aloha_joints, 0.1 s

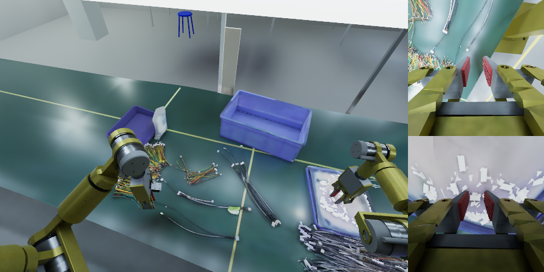R joints -64 79 -86 57 8 -83 -108, 474 -619 59, 1 -1 -100, -99 -15 -1, 28. L joints -109 -100 140 -104 -11 123 28, 382 198 229, 0 0 -100, -99 -10 0, 24. Torso joints 402. Base. Camera 61 -1 928, 69 0 -73, 0 -100 -1
[-1.905, -1.739, 2.450, -1.812, -0.186, 2.145, 0.484, 0.29, -1.116, 1.371, -1.494, 0.987, 0.141, -1.452, -1.893, 0.34, 0.402, 0.000, 0.000, 0.000]

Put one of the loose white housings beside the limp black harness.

[-1.905, -1.739, 2.450, -1.812, -0.186, 2.145, 0.484, 0.31, -1.116, 1.371, -1.495, 0.978, 0.141, -1.443, -1.894, 0.36, 0.402, 0.000, 0.000, 0.000]
